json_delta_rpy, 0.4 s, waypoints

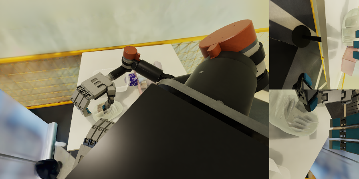R 462 -179 98, 3 22 -98, -59 -78 -19, 50, tips -99 -59 140, -109 -125 141, -80 -139 137, -54 -155 134. L 285 -91 4, -6 -48 -88, 78 -57 26, 145, tips -106 36 147, -156 203 129, -126 221 127, -100 243 121. Base. Head -52 53. Camera 104 -51 690, 38 -47 -80, -79 -62 -1

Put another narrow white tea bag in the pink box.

{"right": {"position": {"x": 1.9, "y": 2.9, "z": -35.4}, "rotation": {"roll": 0.8, "pitch": 3.9, "yaw": -1.7}, "grip": 0.36, "thumb": {"thumb_x": 0.2, "thumb_y": -0.2, "thumb_z": -0.1}, "index": {"index_x": 0.3, "index_y": 0.4, "index_z": -0.1}, "middle": {"middle_x": 0.3, "middle_y": 0.4, "middle_z": -0.2}, "ring": {"ring_x": 0.3, "ring_y": 0.5, "ring_z": -0.2}}, "left": {"position": {"x": 0.2, "y": 0.1, "z": 0.0}, "thumb": {"thumb_x": -0.1, "thumb_y": -0.1, "thumb_z": 0.0}, "index": {"index_x": -0.5, "index_y": 0.8, "index_z": -0.5}, "middle": {"middle_x": -0.5, "middle_y": 0.7, "middle_z": -0.5}, "ring": {"ring_x": -0.4, "ring_y": 0.8, "ring_z": -0.5}}}
